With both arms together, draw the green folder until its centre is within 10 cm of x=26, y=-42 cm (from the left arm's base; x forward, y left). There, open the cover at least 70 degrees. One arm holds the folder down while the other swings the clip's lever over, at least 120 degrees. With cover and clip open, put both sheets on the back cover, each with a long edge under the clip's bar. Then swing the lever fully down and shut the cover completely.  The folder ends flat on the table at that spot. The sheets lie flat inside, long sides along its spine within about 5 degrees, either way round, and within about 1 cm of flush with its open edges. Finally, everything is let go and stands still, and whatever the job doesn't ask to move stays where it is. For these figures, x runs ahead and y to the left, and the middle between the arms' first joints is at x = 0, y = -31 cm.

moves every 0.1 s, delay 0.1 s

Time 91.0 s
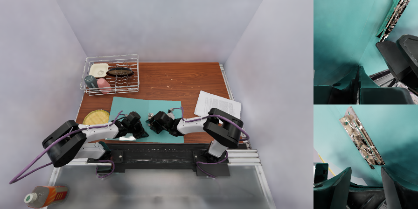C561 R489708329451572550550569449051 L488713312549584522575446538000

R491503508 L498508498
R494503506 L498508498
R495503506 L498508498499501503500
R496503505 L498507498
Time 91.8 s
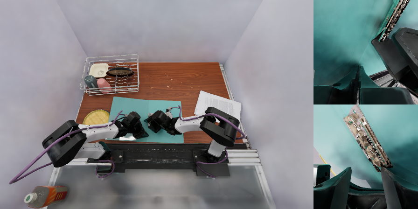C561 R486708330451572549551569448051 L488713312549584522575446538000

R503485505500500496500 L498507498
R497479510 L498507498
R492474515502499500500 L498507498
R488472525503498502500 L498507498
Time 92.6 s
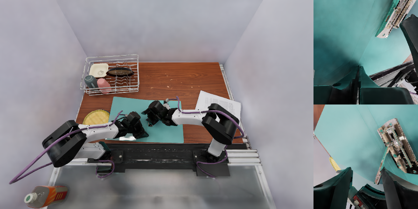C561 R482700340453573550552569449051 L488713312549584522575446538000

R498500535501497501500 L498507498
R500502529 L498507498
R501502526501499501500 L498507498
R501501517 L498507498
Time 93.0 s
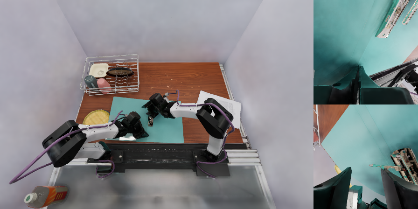C561 R482702352453573550551569448051 L488713312549584522575446538000

R501499510 L498507498
R499498504 L498507498
R499497502 L498507498
R503495497500499500500 L498507498
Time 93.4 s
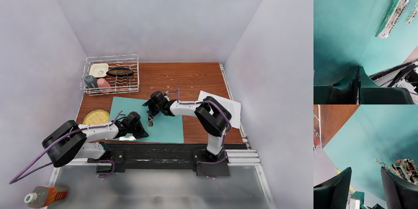C561 R483702355453573550551569448051 L488713312549584522575446538000

R509493493498499499500 L498507498
R521485485497499498500 L498507498
R533476478496499498500 L498507498
R548474479494503496500 L498507498
R556480483491506495500 L498507498
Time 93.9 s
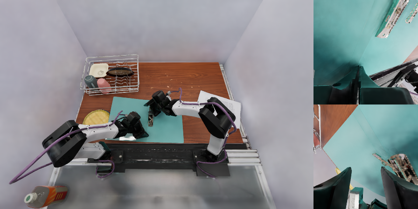C561 R487699353455574550551567447051 L488713312549584522575446538000

R568497493486513491500 L498507498
R579514499481518488500 L498507498
R586521502478521487500 L498507498
R588520503477523487500 L498507498
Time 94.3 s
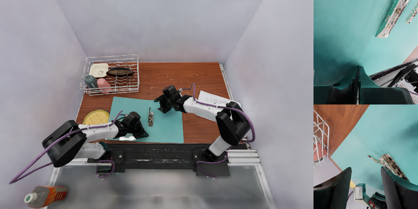C561 R505693357466580550547560435051 L488713312549584522575446538000

R585514504478523488500 L498507498
R581507506480523490500 L498507498
R578500511482524490500 L498507498
R577502512482524490500 L498507498
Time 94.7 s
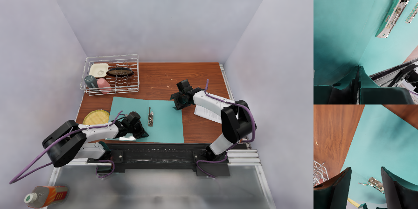C561 R531697364488591540533542416051 L488713312549584522575446538000

R579508510480525488500 L498507498
R581513507478525487500 L498507498
R582512505477526487500 L498507498
R581510504477526487500 L498507498
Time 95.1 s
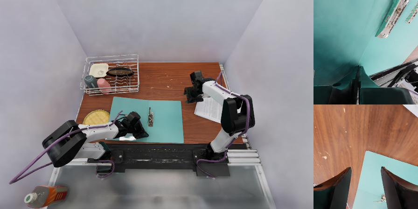C561 R552697372502595530516530406051 L488713312549584522575446538000

R580508503477526487500 L498507498
R579507500476526487500 L498507498
R576506500476525488500 L498507498
R574505499476525488500 L498507498
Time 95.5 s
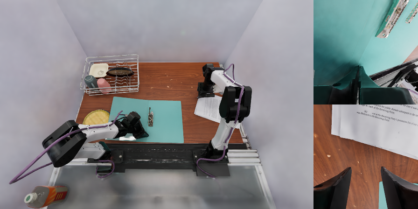C561 R576699382518598512492514401051 L488713312549584522575446538000

R562504500480521490500 L498507498
R552504499484518492500 L498507498
R533503496489512495500 L498507498
R520501497493508497500 L498507498
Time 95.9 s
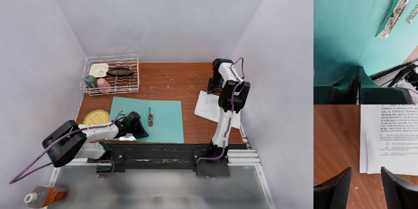C561 R599702392527596495469504405051 L488713312549584522575446538000

R508499491494504498500 L498507498
R504499489494503498500 L498507498
R502499486493502498500 L498507498
R502500486494502498500 L498507498
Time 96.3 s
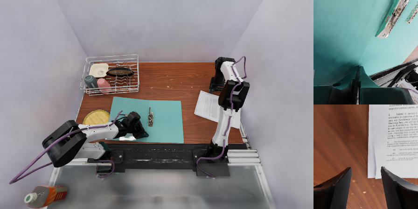C561 R602702394528596494466504406051 L488713312549584522575446538000

R502500486494502498500 L498507498
R502501485494502498500 L498507498
R501501486494501499500 L498507498
R500501489495501499500 L498507498
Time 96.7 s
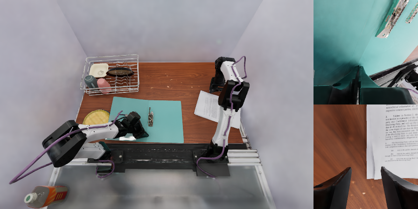C561 R603702393529595491465502406051 L488713312549584522575446538000

R500501493497500500500 L498507498
R500501496 L498507498
L498507498
L498507498
